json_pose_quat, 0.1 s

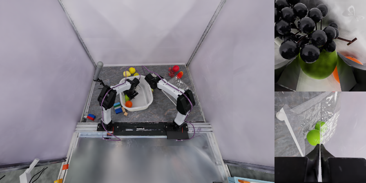R 334 -217 178, 55 -55 -63, 31 -56 77, 2. L 292 137 38, 12 11 -99, -72 -67 -16, 67. Camera -165 11 957, 49 3 -87, 1 -100 -3
{"right": {"position": [0.334, -0.217, 0.178], "rotation": [0.383, 0.861, 0.268, 0.198], "gripper": 0.002}, "left": {"position": [0.292, 0.137, 0.038], "rotation": [0.074, -0.915, 0.396, -0.032], "gripper": 0.067}}

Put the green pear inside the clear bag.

{"right": {"rotation": [0.383, 0.862, 0.267, 0.199], "gripper": 0.000}, "left": {"position": [0.291, 0.135, 0.053], "rotation": [0.074, -0.915, 0.396, -0.034], "gripper": 0.026}}
